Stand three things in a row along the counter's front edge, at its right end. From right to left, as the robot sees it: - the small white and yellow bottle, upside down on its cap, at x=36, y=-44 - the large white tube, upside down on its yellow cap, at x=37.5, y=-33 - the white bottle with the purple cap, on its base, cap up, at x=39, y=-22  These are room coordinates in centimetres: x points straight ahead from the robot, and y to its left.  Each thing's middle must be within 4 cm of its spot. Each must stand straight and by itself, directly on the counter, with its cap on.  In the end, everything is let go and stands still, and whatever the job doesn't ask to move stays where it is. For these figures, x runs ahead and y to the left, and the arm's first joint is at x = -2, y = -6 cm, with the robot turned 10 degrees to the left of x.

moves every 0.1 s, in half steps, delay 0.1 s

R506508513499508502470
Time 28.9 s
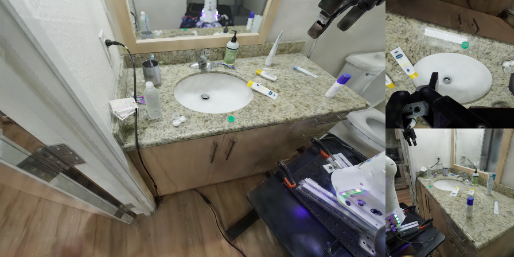C552 R568532334490597522411501455087e670487249

R511516524495516505470
R523530545492530508472
R531540564491542513481
R534548576490548515491
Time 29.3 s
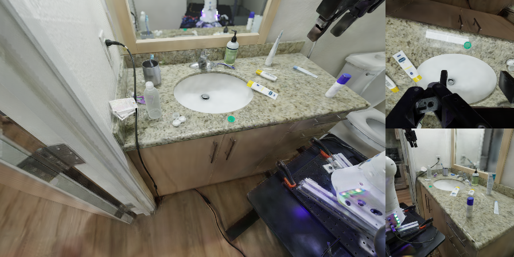C552 R571535338491597521407498464058e669486249

R535552580488552518500
R534554578489554520500
R534554578489556520500
R536554575489556520500
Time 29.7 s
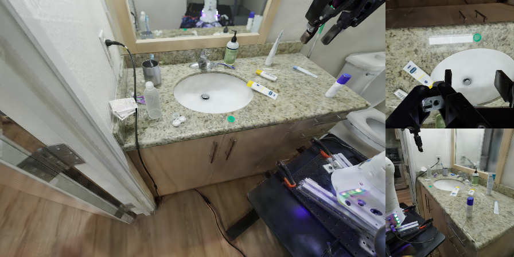C552 R576542350488598518401490489058e664485249

R536554575488556518500
R536554575488554518500
R534554576488554518500
R534554576488554518500
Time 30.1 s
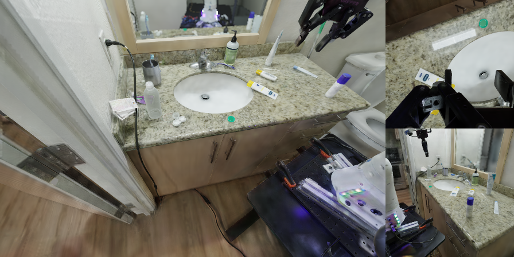C552 R581549361485598516403482516058e659482251

R534554578488556518500
R534554578488556518500
R534554578488556518500
R534554576488556518500
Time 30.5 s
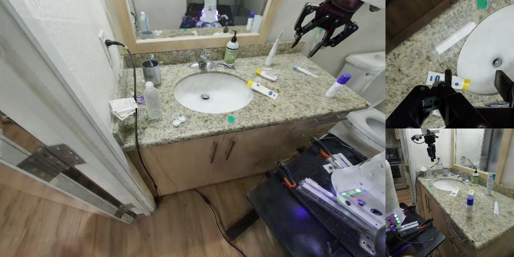C552 R586556370481597514411477539058e654479255

R534556576488556518500
R536556575488556518500
R536556575488556518500
R536556577488556518500
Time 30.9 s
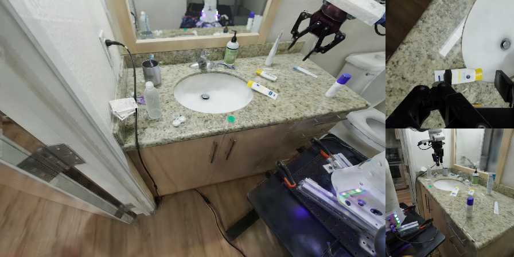C552 R591564381477596514426473562058e649476263

R536558577488556516500
R534558578488556516500
R534556578488554516500
R532554578488554518500
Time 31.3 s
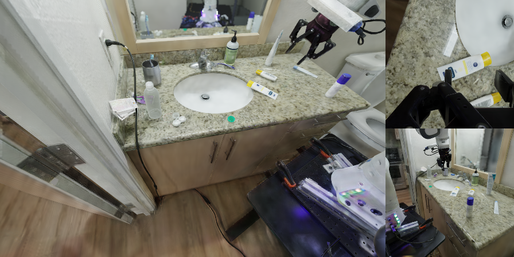C552 R597574393474595516451473583058e645472274

R531552581488556518500
R532552583486556518500
R530554585486556518500
R530554585486556518500
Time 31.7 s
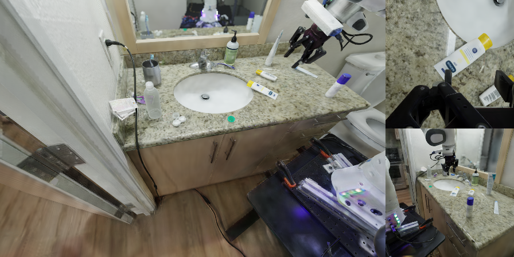C552 R602582403470594518476475594058e643471286

R531556587486556516500
R532558584486554516500
R530558585488554516500
R532558584488556518500
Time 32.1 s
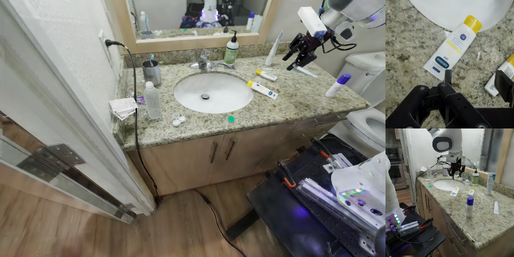C552 R607590413468593520503480598058e642471300

R532560584488556518500
R532560583488556518500
R532562584488556516500
R531558579488552516500
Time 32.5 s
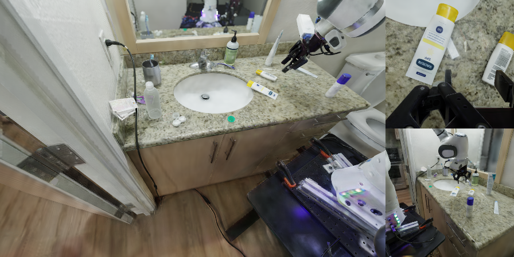C552 R612599423466591523530487594058e641473313

R526552572489546513500
R522544562491540513500
R516528548494530510500
R513522540496526507500
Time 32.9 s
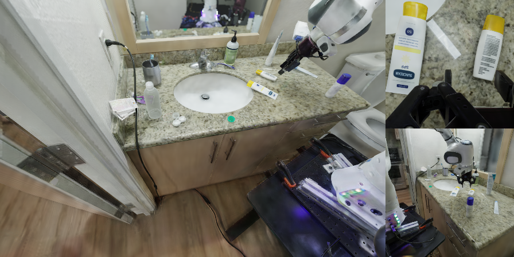C552 R615607431466591525549494587058e641477324

R512516534498522507500
R511514532498520507500
R512512528498518507500
R511512526497518505500
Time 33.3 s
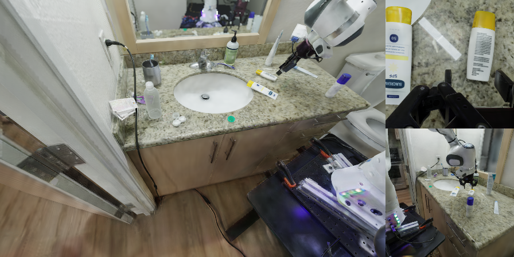C552 R616610434465590526555497583058e641479328

R511510526497518505500
R511510524497516505500
R511510524497516505500
R510506520499512504500
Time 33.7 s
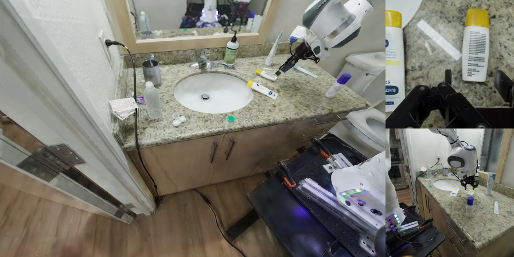C552 R617612436465590527560500580058e641480331

R509502516501510502500
R506498513501508502500
R505496509501506502500
R503494510501506502500
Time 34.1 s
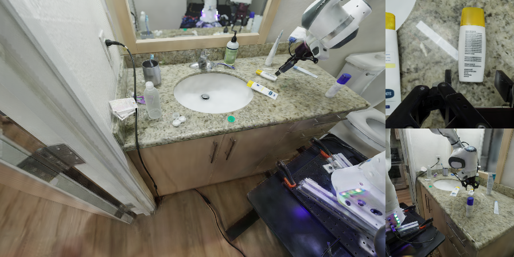C552 R618613437466590527562500579058e641481332

R504496507
R504496507
R504498505
hold
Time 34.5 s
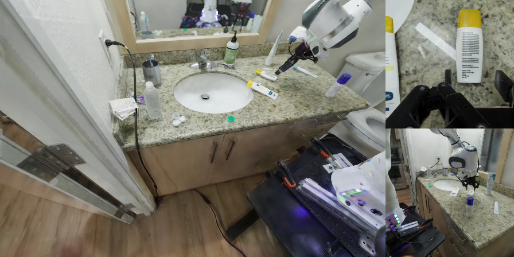C552 R618612438466590528563500577058e641481332

hold
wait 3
R491518505
R484530511500502500500
R479540514
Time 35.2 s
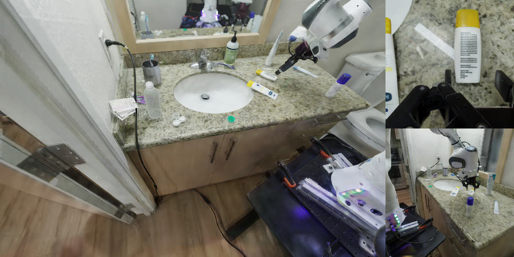C552 R618613439466590528565501576058e641482333

R481534514
R483532513
R485526513
R486522510
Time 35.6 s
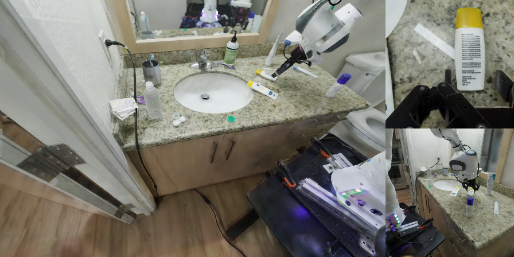C552 R616618440466590528566502575058e641484337

R486520510
R486518508
R486518508504496499500
R488518508504494499500
